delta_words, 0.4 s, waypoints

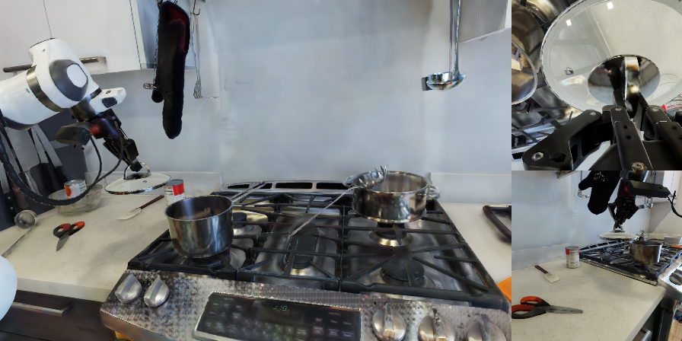R -345 187 849, 31 90 32, -75 2 66, 14. Camera 428, -2 26 97, 100 8 0

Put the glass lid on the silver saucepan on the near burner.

R right 22 up 7 near 30 tipaway 1 cw 2 tipleft 1 close 14
